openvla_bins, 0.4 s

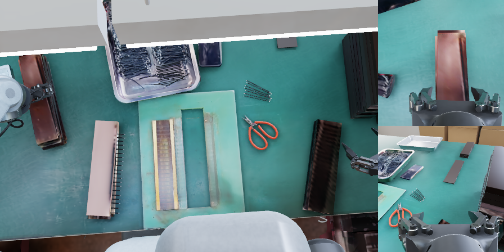R 437 28 1132, -36 -58 73, 90 -43 10, 89. L -440 -94 1262, -8 -12 99, 97 -25 5, 79. Camera 1313, 0 -21 -98

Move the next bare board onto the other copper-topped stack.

128 128 128 128 128 128 255 147 146 106 128 129 137 227
